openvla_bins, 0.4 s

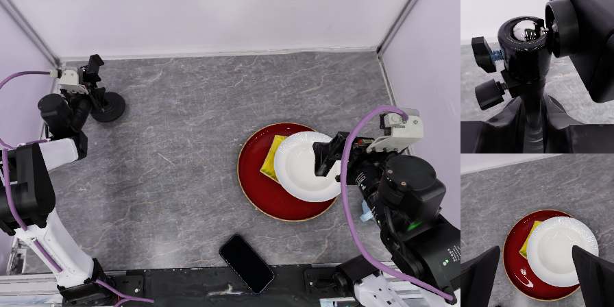R 212 -14 587, -13 -72 68, 97 4 23, 86. L -397 -193 902, 11 -84 54, 99 8 -8, 15. Camera 848, -1 -39 -92

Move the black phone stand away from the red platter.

128 128 128 128 128 128 255 127 127 128 130 128 128 0
